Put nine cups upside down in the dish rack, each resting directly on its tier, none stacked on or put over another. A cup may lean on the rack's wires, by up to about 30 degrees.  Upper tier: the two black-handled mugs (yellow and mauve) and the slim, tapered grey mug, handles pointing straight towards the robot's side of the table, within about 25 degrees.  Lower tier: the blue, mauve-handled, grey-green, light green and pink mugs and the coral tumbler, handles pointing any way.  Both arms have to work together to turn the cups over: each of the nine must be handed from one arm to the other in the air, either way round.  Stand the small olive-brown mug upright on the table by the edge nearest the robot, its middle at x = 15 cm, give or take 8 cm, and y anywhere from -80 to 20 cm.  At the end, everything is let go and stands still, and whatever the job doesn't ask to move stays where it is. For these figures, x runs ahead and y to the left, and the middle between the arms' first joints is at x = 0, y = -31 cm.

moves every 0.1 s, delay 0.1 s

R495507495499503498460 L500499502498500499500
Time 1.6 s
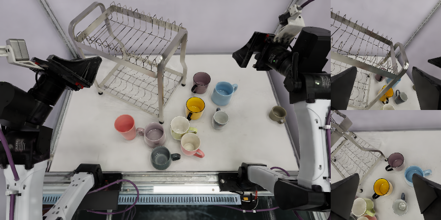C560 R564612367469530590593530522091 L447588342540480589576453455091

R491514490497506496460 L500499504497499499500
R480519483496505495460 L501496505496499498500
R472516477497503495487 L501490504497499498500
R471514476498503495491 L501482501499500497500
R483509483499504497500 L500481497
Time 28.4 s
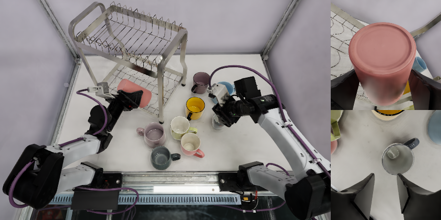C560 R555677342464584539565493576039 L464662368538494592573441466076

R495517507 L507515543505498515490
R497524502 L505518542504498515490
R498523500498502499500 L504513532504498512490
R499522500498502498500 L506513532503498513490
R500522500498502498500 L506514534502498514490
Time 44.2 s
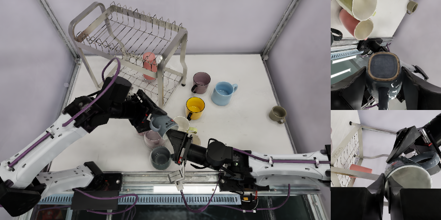C560 R496650314408508537488401490006 L493645324568567529552428545055

R500500500500500499531 L501498500
L502495502
L502493503502499497490
L502493503502499497490
L502493503502499497490
R508506500500504497500 L500496504501500498490
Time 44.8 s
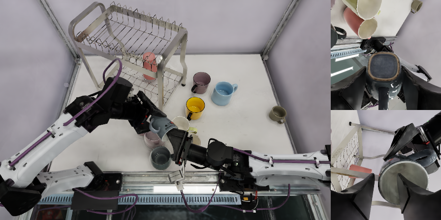C560 R496650313407507537488401490039 L492647323567569527555429545055

R515511499499507495500 L497499505
R523510486500507495500 L491496510503500501490
R527511476500506495500 L485494515506498505490
R527514475499505495500 L484493515507498507490
R523520485495505495500 L482489515509497510490
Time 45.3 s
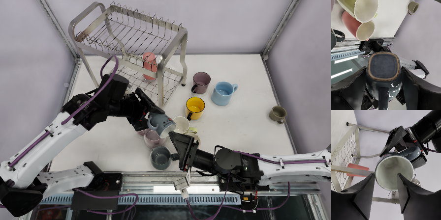C560 R501646306407504536491401488039 L491644326568567530554427543055

R518525494491506494500 L478489517510496512490
R511528503488508494500 L476487520511494514490
R505527507485509495500 L474485521512494515490
R501525511484511495500 L475486519512494516490
R498521512483512496500 L475487518512493517490
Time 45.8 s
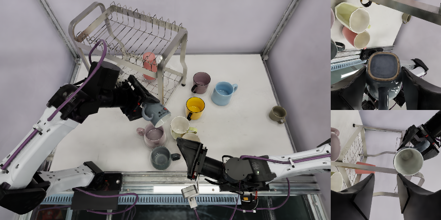C560 R506648302408508539491400499039 L486633332562566542558425533055

R496518511482513497500 L475488517512493517490
R495518511481514498500 L474487517513493517490
R495519511479514498500 L475487517513493517490
R495521511479515498500 L476486517513493517490
R495522511477516498500 L477485517513493517490
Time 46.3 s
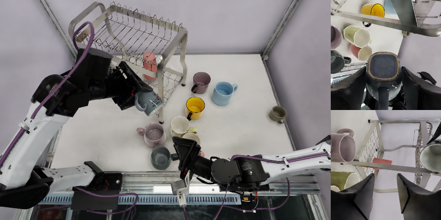C560 R502652304414519546489403520039 L480623337552564556565428523055

R494524510477516497500 L477485518513493517490
R494523510476517497500 L478484517513493517490
R494523510475518497500 L478484517513492517490
R494524510475518497500 L478483517514492517490
R495526510474518497500 L478483518514492517490
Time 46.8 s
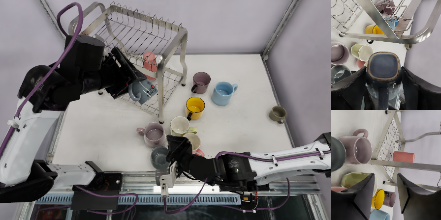C560 R497656307422535552493412547039 L476612342542559569573433514055

R495527509474517497500 L477482519514491517490
R495527507474516496500 L478481520514491517490
R494526506474516496500 L479480520514491517490
R494526505474516496500 L479480520514491517490
R495526505473516496500 L480479520515491516490
